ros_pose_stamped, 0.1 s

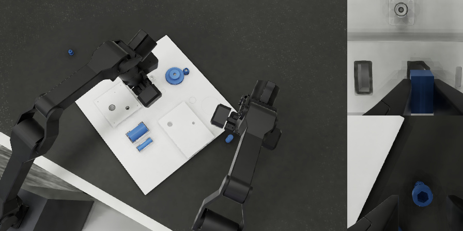R 455 -291 48, 17 -1 -99, -9 -100 0, 27. L 488 44 46, 17 -11 -98, -51 -86 0, 9. Camera 185 -180 897, 27 11 -96, 34 -94 -1
right_pose: {position: {x: 0.4547, y: -0.2915, z: 0.0477}, orientation: {x: 0.995, y: -0.045, z: 0.084, w: 0.003}}
right_gripper: {position: 0.0271}
left_pose: {position: {x: 0.4880, y: 0.0444, z: 0.0463}, orientation: {x: 0.959, y: -0.265, z: 0.098, w: 0.029}}
left_gripper: {position: 0.0091}

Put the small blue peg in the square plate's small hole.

right_pose: {position: {x: 0.4561, y: -0.2920, z: 0.0417}, orientation: {x: 0.995, y: -0.045, z: 0.084, w: 0.005}}
right_gripper: {position: 0.0278}
left_pose: {position: {x: 0.4878, y: 0.0444, z: 0.0406}, orientation: {x: 0.959, y: -0.264, z: 0.098, w: 0.028}}
left_gripper: {position: 0.0024}
